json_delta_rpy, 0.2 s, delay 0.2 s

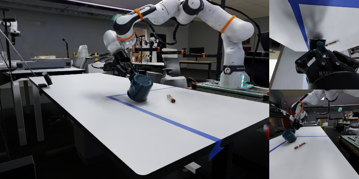R 664 -114 99, -3 73 -68, -100 -5 -1, 25. Camera 1140 661 218, -52 -83 -19, -85 53 -1

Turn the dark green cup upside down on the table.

{"arm": {"position": {"x": 0.5, "y": -5.1, "z": -9.2}, "grip": 0.00}}
